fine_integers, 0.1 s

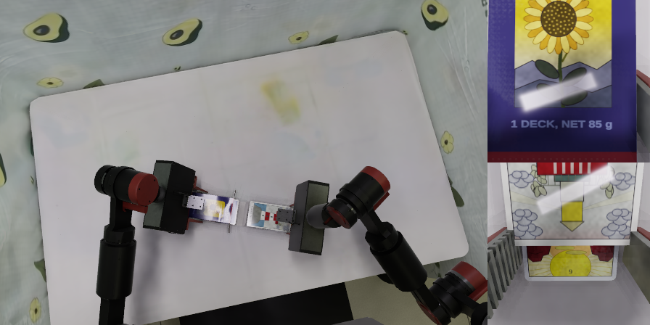R 260 -100 27, 6 14 -99, 94 -34 1, 53. L 334 108 20, -15 -41 -90, -94 34 0, 60. Camera 222 24 976, 20 -4 -98, -20 -98 0
25963,-10020,2683,-25035,-17523,-1963,5325,33426,10757,2042,15774,-22521,3649,6044

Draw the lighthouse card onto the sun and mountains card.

25752,-10646,2580,-25041,-17465,-1950,5121,33433,10769,2058,15759,-22533,3644,5648
